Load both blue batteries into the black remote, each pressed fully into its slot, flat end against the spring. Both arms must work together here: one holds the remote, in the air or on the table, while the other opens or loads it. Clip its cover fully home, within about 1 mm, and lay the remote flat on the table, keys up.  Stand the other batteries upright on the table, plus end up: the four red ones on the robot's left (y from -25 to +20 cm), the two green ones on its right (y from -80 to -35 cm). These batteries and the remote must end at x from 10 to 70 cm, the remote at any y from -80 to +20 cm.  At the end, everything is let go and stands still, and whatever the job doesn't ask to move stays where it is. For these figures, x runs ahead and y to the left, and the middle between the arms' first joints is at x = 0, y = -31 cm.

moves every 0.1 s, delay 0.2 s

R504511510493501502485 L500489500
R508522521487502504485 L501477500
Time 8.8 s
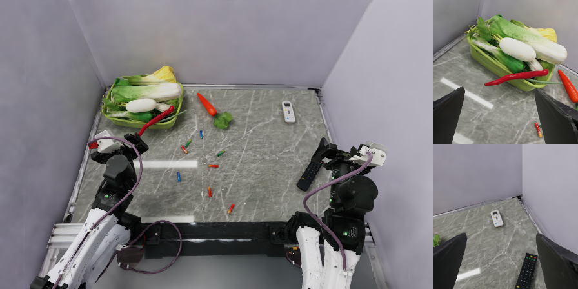C559 R598646344527489596596510474090 L429677364461503592586467538090

R508524523486502504489 L501474501
R508526525483502505500 L511478509500502500488
R507524520484502506500 L521492516499504501488
R507519516486502505500 L527503520497505501491
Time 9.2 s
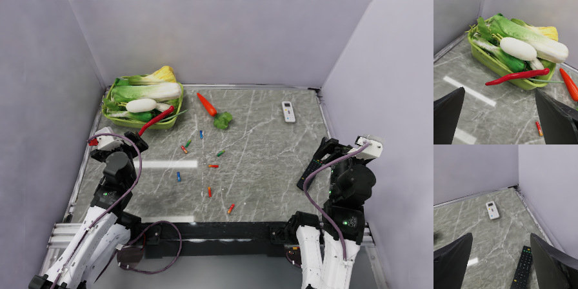C559 R601652349529501596595509471075 L429675364461505592587468538089

R507516513487502506500 L530506523498505501488
R508512511489503506500 L528503523501504500489
R508511511489503506500 L529502523503503499492
R507512511489503506500 L530503524503503499488
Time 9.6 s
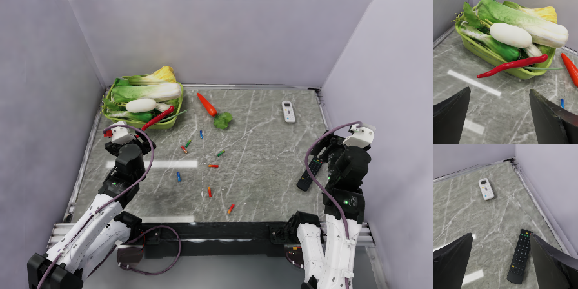C559 R603663355531521593594508467075 L437682370467513593591477535072

R507514511488503506500 L530505525503503499488
R507515510488503507500 L530507525503503499491
R507514505488503507500 L531504526504503498487
R506513502488502507500 L532503527504504498488
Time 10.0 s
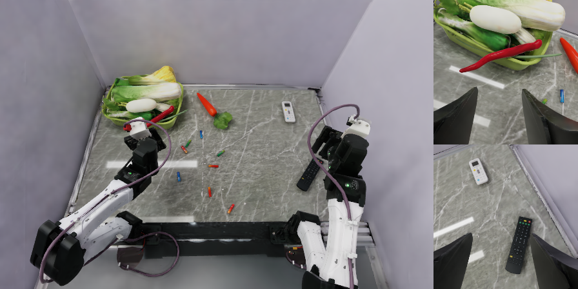C559 R605671360531538587593507464075 L446691377471519594593483532056

R504513499488502506500 L533502528504504498491
R503513498488502507500 L534498529504504497494
R503514498487502507500 L538495531505505497494
R504515497487503507500 L539495532505505497500
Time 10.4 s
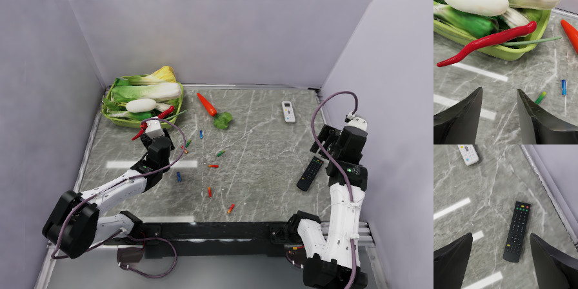C559 R608679361530554579591507460075 L454702383474524594595489529044

R504515498487503507500 L540498532504505497500
R503515498487503507500 L540500531504506497500
R504515498487504507500 L541500531503506497500
R504514498488504508500 L542501531503507498500
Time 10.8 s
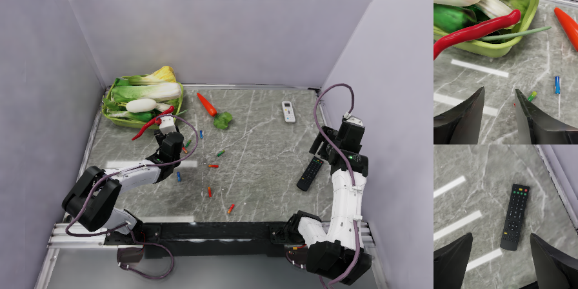C559 R609689361527571565590505457075 L464710392478528593597494525039

R504513498488505508500 L543502532503507498500
R505514498488505508500 L543503532503507498500
R504515499487504508500 L543505531502508499500
R504515498487504508500 L543505531501508500500
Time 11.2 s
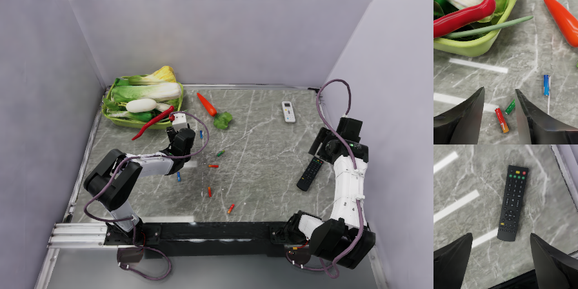C559 R610697360523583551588505453075 L474718399481532593598496521039

R504515499487504508500 L544505531501508500500
R504515499487505508500 L543506530501508501500
R504516499487505508500 L542509529500508502500
R504516498487505508500 L540512526500507502500
